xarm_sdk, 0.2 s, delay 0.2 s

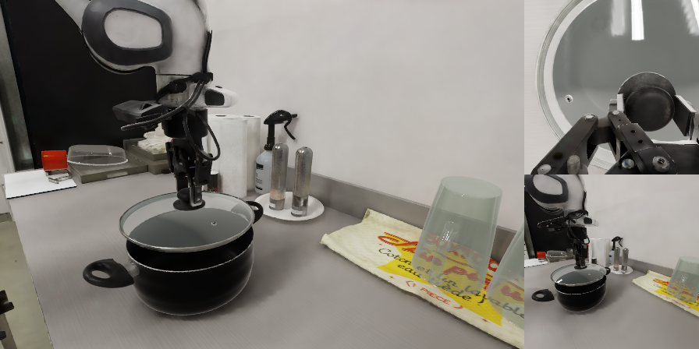R 505 -152 183, -1 0 -100, 6 100 0, 46. Camera 257 -588 387, 67 67 -31, 71 -70 4
arm.set_servo_cartesian([505.1, -151.5, 183.5, 179.9, -0.9, 176.4])
arm.set_gripper_position(463)

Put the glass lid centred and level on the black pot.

arm.set_servo_cartesian([506.7, -151.8, 157.9, 179.9, -2.8, 176.5])
arm.set_gripper_position(44)
